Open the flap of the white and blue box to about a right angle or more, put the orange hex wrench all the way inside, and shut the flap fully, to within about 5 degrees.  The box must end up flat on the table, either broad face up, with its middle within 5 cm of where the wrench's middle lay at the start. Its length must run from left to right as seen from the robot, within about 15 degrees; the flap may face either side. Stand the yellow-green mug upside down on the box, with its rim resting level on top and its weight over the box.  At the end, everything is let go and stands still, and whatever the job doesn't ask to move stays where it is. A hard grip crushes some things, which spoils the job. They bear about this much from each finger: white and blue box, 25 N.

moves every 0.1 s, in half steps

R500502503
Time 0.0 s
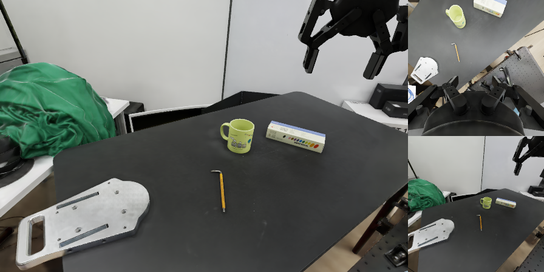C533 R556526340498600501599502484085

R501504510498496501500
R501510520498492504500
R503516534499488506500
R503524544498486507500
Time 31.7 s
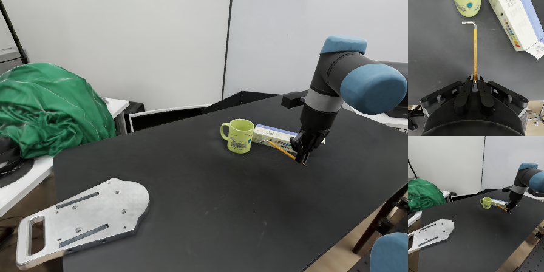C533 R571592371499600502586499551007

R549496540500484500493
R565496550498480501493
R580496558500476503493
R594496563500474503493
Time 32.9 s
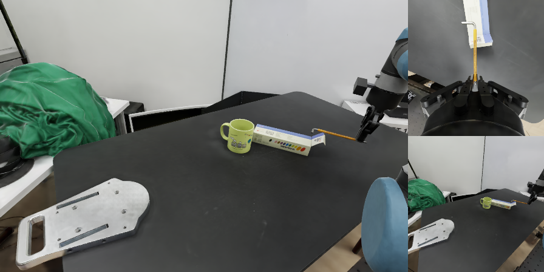C533 R629589397495600502551500586007

R607500513501478502493
R589502507501482502493
R566502505501486502493
R543502501501492502493
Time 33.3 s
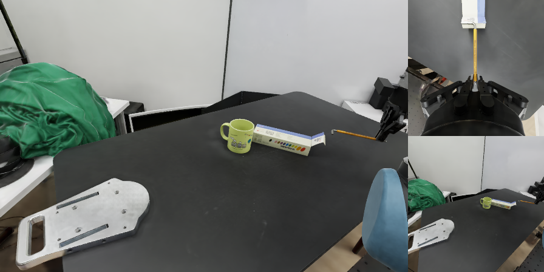C533 R644589398494600503541500591007

R520502502
R506502501
R501504502
hold
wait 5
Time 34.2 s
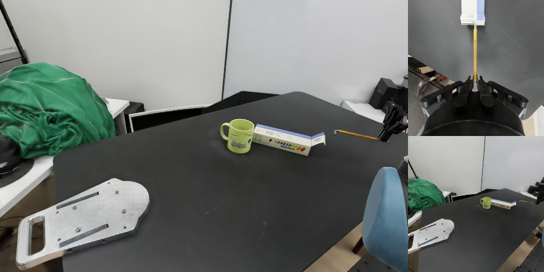C533 R645589398494600503541500591007

hold
R501526502
R501580504
R501630502
R497624497
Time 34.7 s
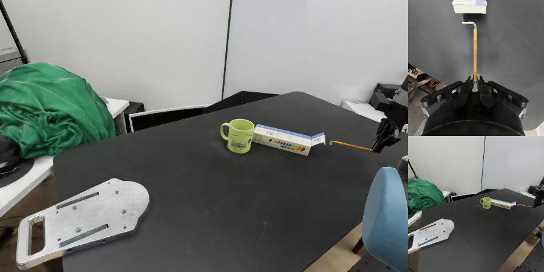C533 R646604398494600503541500591007

R496568495
R496520495
hold
hold
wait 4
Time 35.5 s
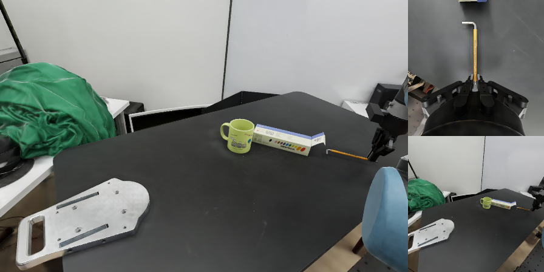C533 R645610398493600503541500591007

hold
R489500506
R478502511
R470504514
R470506514
R470506514
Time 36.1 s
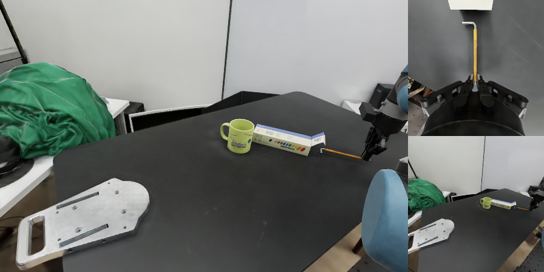C533 R640610400494600503541500591007

R469506516
R470506517
R473506515
R473506515
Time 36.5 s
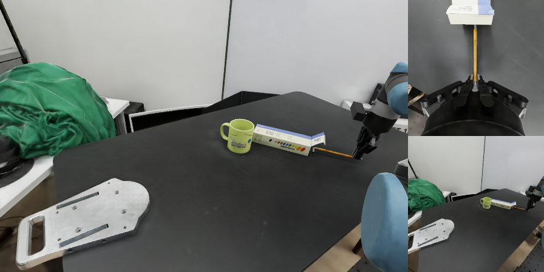C533 R635611402494600503541500591007

R472504516
R470504517
R470502517
R470504514
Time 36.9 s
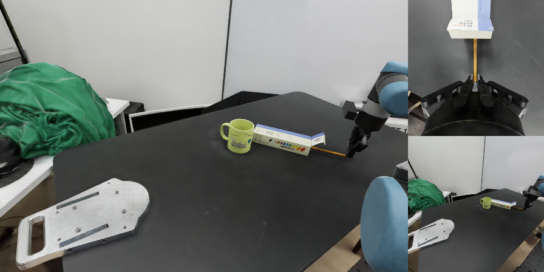C533 R630611405494600503541500591007

R469504516
R469504516
R472502516
R473504515
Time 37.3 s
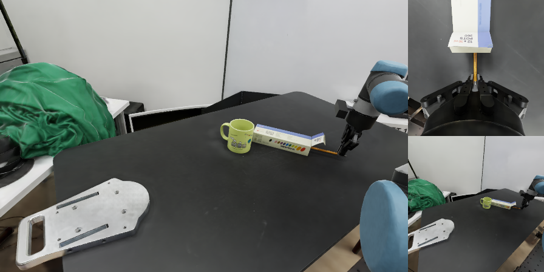C533 R624612407494600503541500591007

R473506515
R470506514
R469506516
R469506516
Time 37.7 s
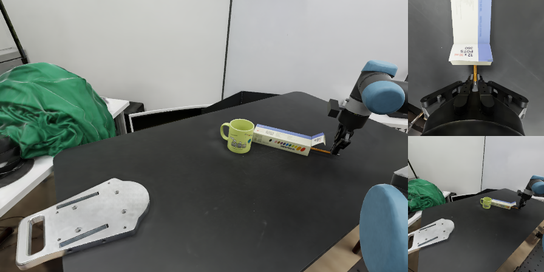C533 R619612409494600503541500591007

R472506516
R473506515
R475506513
R481504511
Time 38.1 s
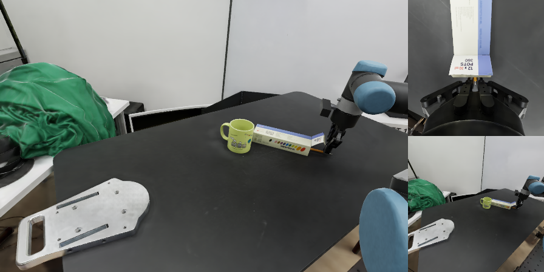C533 R614613411494600503541500591007

R491502508500500500514
R498502504500500500511
R500502503498500501511
hold
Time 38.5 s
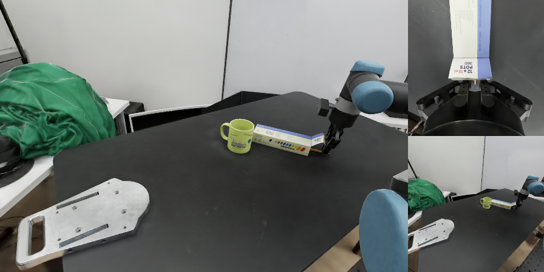C533 R614613412493600503541500591018

hold
hold
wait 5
R507500496504500507500
R512500495506500513500
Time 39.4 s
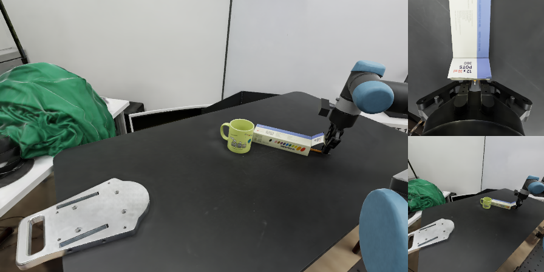C533 R614613412491600504541501591018

R516500492510500518500
R513498494508500516500
R513496494507500515500
R512494495506500513500
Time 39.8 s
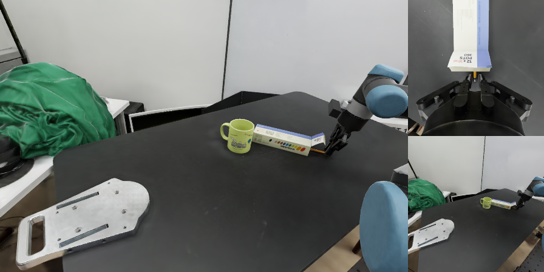C533 R616614411481598508541501591018

R512496495506500511500
R511496494506500511500
R510496497505500509500
R509496495505500509500
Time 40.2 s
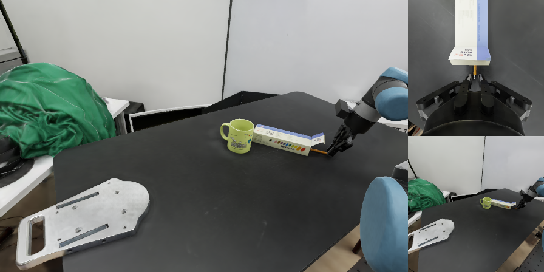C533 R618614410474596511541500591018

R506496498504500507500
R505496496504500507500
R505496496502500506500
R507498496502500506500
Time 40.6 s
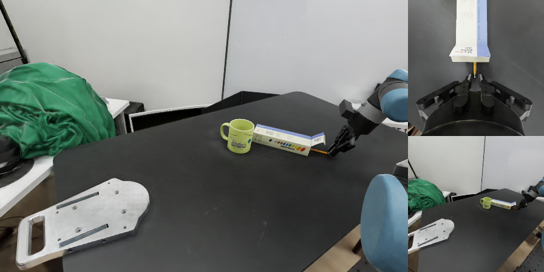C533 R619613410470595513540501591018

R507498496502500506500
R505498496502500506500
R505498496504500505500
R505498496504500505500
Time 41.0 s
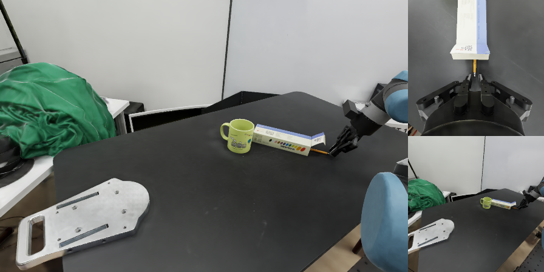C533 R620613409467593514540500591018

R506498495502500506500
R505498496502500506500
R505500496502500506500
R505500496502500506500
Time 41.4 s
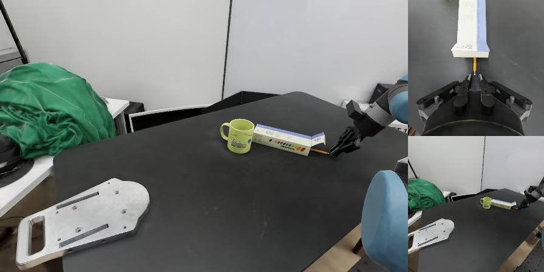C533 R621613409463592516540500592018

R505500496502500506500
R503500497
R502500499501500502482
R500502497500500500482
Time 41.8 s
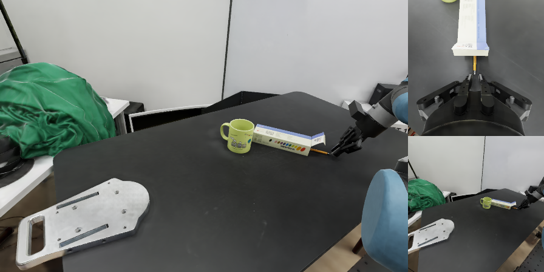C533 R621613409462591517540500592010

R500500497500500500483
hold
hold
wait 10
R493500504506496516499
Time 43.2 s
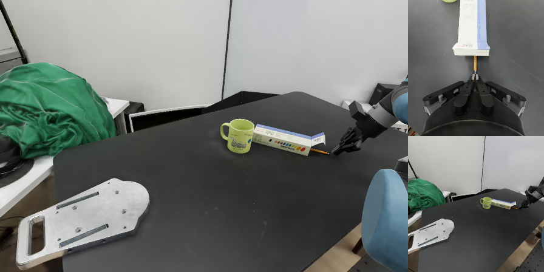C533 R621613409461590517540500592001

R485500507512492529499
R481500511516488541499
R478502511516488541499
R479502509515488543499
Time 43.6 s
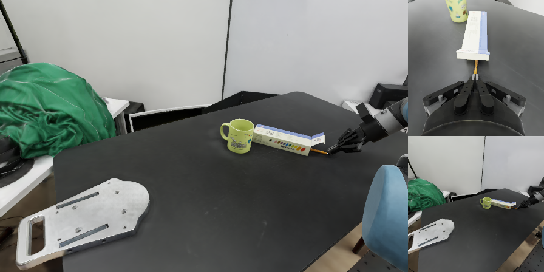C533 R617612410440577521534500594001

R478502511515488543499
R476502512515490543499
R472504516515494543499
R469506516508498532499
